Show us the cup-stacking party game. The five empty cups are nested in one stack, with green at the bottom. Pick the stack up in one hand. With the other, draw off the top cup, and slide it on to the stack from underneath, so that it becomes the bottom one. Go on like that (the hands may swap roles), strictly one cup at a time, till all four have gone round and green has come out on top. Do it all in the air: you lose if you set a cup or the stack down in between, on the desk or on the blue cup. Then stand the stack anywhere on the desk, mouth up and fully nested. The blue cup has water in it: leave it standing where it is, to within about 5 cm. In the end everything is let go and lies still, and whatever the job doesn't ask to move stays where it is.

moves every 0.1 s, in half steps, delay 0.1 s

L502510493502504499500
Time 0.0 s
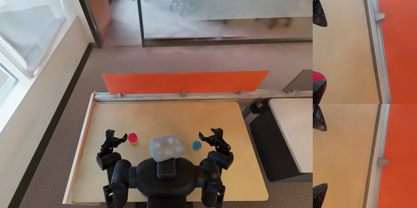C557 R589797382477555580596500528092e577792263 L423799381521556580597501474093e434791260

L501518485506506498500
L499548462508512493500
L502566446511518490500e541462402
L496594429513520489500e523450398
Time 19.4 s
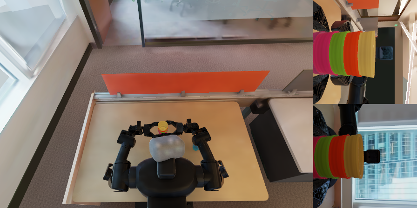C557 R501786379400499499499499600075e592789297 L512792378600500500500500400075e424791294

R500496500502500499516
R499496498500500500508
R499484498
R499474498
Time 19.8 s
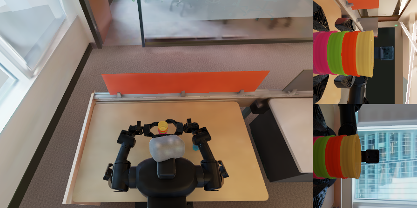C557 R501784379400499499499499600092e593789297 L512792378600500500500500400075e424791294

R497450497501500497500
R497430497502500495500
R499436496
R499456498
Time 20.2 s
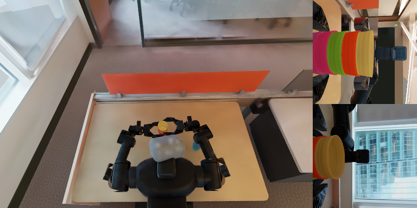C557 R501773379400501500500499600092e595788299 L512792378600500500500500400075e424791294

R497482499
R499492498
hold
hold
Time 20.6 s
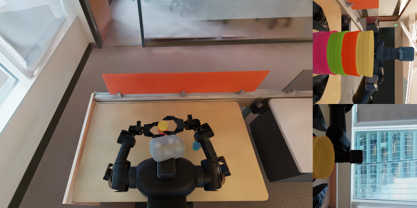C557 R500771379400501499499498600092e595787300 L512792378600500500500500400075e424791294

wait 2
R499502498499500498460
R500500500499500498460
R500500500500500500460
R500500500500500500460
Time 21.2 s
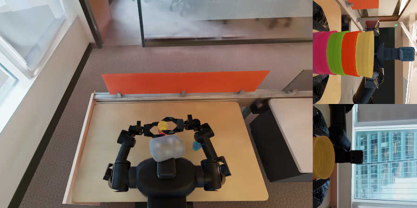C557 R501771378400502500499499600075e596787300 L512792378600500500500500400075e424791294

R500500500500500500460
R500500500500500500460
R500482500
R500464500
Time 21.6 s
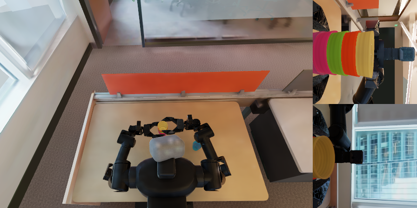C557 R500770378400502499499500600075e596787301 L512792378600500500500500400075e424791294

R500426500
R500402500
R500414500
R501440502
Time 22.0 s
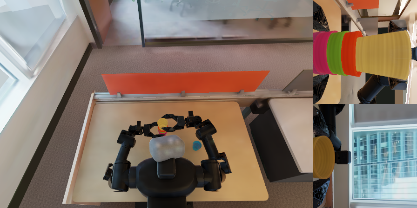C557 R500754378400502499499499600075e597785305 L512792378600500500500500400075e424791294

R501472502
R500488500
hold
hold
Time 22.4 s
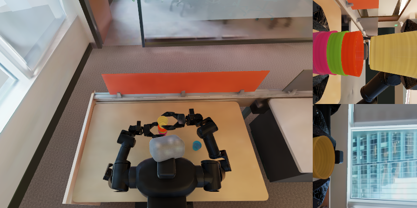C557 R500751378400502500500498600075e598783307 L512792378600500500500500400075e424791294

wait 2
R519496499
R539494501
R569494503
R591494503
R592516507
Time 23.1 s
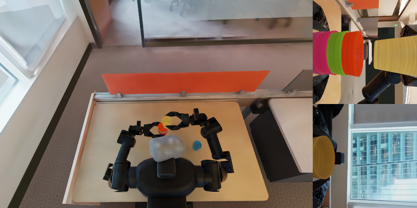C557 R512750378400502499499498600075e602782304 L512792378600500500500500400075e424791294

R581538507
R555578505 L500498500
R534604505496502501490e479524459 L500496500
R513618502494500502490e464530464 L498492501
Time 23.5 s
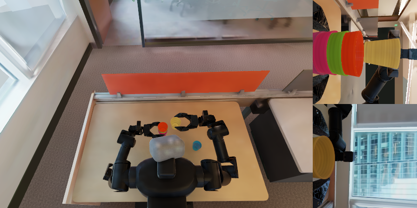C557 R525762379400502499499497600075e604783298 L512792378600500500500501400075e424791294

R504618501 L498488501
R500618500 L498484501
R497620499494500502490 L499482503
R491620499494500502490 L499484503
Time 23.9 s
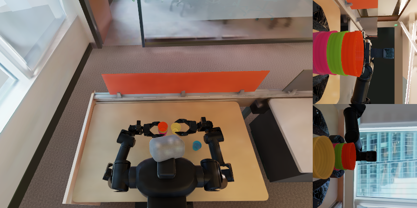C557 R526786379400501499499498600075e597787294 L512789378600500500500500400075e423791294

R489620498 L499486503
R470608498 L498490501
R456598501497500503490 L498492501
R432568499
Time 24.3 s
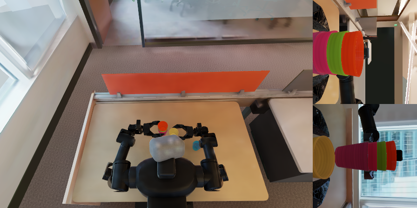C557 R521808379400500500500499600075e590790295 L512787378600500500500500400075e423791295

R416546498e473504520
R416514498e486502516
R423502494498496501490
R448476498
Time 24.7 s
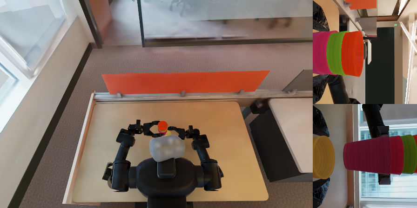C557 R505813379400499500500501600075e585792297 L512787378600500500500500400075e423791295

R470456498
R491440499
R497432497e537490491
R499430498e537488495
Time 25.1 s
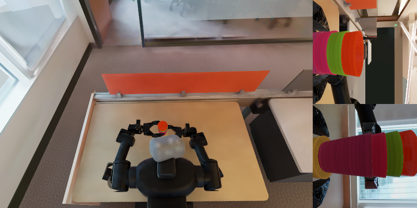C557 R501802379400498500500501600075e586791297 L512787378600500500500500400075e423791295

R498438494
R499450496
R502464499
R500484500
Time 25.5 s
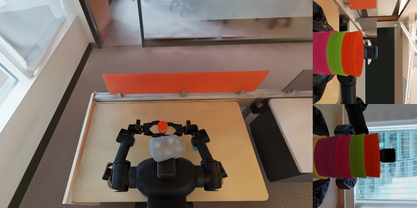C557 R501792379400498499499501600075e590790296 L512787378600500500500500400075e423791295

R500494500
hold
hold
L500500500501498502518
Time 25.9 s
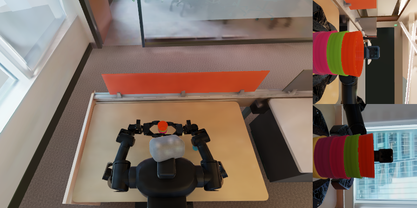C557 R501791379400498499499501600075e591790296 L512787378600500500500500400075e423791295

L500500500501498502518
L500498500500500500516
L502500499498500501508
L500488500
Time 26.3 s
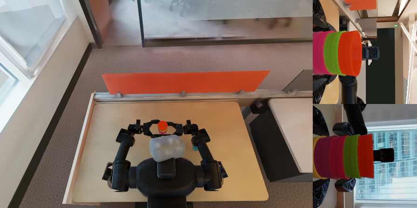C557 R501791379400498499499501600075e591790296 L512786378600501501501500400092e422790295

L499472498499500498500
L498446501
L497430499503500497500
L497436499
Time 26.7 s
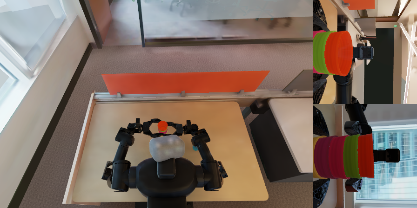C557 R501791379400498499499501600075e591790296 L512777378600499500500500400092e421790296

L498458501
L500480500
L500494500
hold
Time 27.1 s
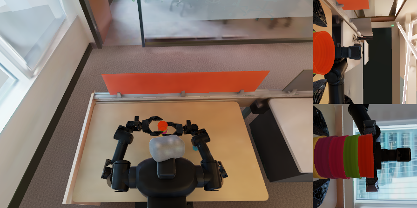C557 R501791379400498499499501600075e591790296 L512772378600498500500501400092e421789297

hold
L500500500500500500460
L500500500500500500460
L500500500500500500460
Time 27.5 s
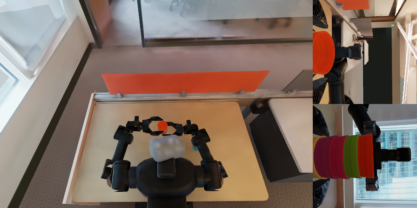C557 R501791379400498499499501600075e591790296 L512772378600498500500501400075e421789297

L500500500500500500460
L500500500500500500460
L500500500500500500460
L500484500
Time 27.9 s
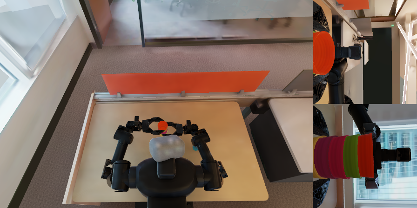C557 R501791379400498499499501600075e591790296 L512772378600498500500501400075e420789298

L500466500
L498426501
L498400501
L498412501
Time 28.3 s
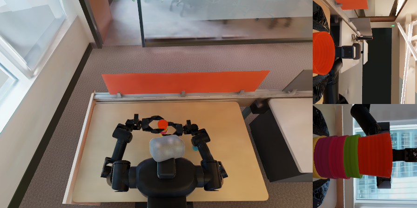C557 R501791379400498499499501600075e591790296 L512759378600498500500499400075e420788301

L500440500
L500472500
L500488500
hold
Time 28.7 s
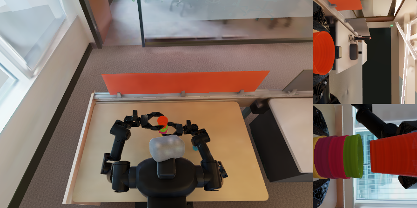C557 R501791379400498499499501600075e591790296 L511752378600498500500501400075e419786305

hold
L480496499
L461494499
L430494502
L409494501
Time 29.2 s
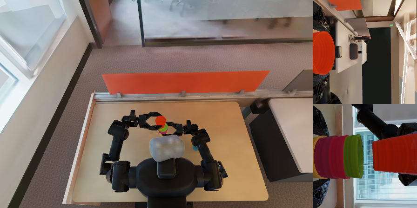C557 R501791379400498499499501600075e591790296 L504750377600498499499501400075e416785304

L408518506
L419540506
L446578505
R500498500 L467604503
